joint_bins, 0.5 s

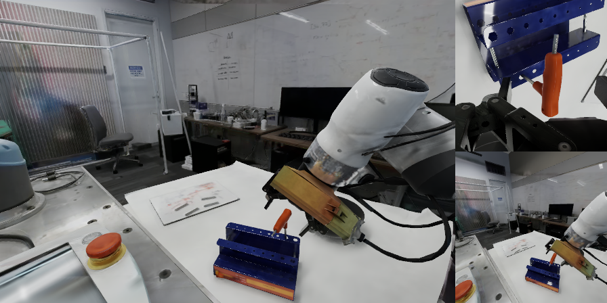R joints -2 11 14 -137 -61 170 143, 562 161 151, 46 0 -89, 85 27 45, 88. Camera 320 533 458, 72 -62 -31, -66 -75 -2

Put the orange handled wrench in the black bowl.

128 130 127 129 126 130 127 128
